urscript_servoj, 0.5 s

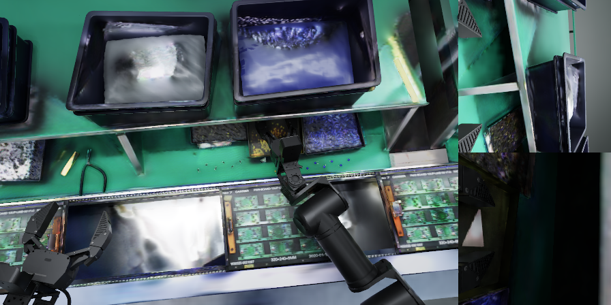R joints -12 -17 26 -97 -22 15 -22, 636 -132 172, 98 9 -20, 9 -100 2, 62. L joints 32 13 54 -155 36 50 -34, 374 344 331, 93 -26 -27, -28 -96 -3, 108. Camera 217 40 997, 34 -3 -94, -10 -100 0
servoj([-0.2136, -0.2969, 0.4575, -1.6851, -0.3777, 0.2683, -0.3888]) # right
rq_move(107) # right
servoj([0.5508, 0.2348, 0.9395, -2.7018, 0.6274, 0.8798, -0.5937]) # left
rq_move(0) # left

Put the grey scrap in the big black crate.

servoj([-0.2228, -0.3087, 0.4742, -1.6762, -0.3918, 0.2498, -0.3985]) # right
rq_move(143) # right
